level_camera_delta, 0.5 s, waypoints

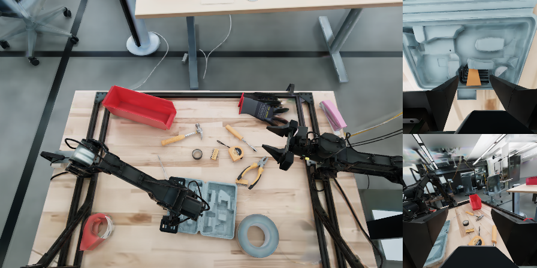R 214 805 371, -94 -5 33, 31 25 92, 80. L -115 982 169, -2 100 2, -13 2 -99, 64. Camera 1014, -1 90 43, 100 2 0

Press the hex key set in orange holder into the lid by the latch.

R500500500 L501493501500500500447
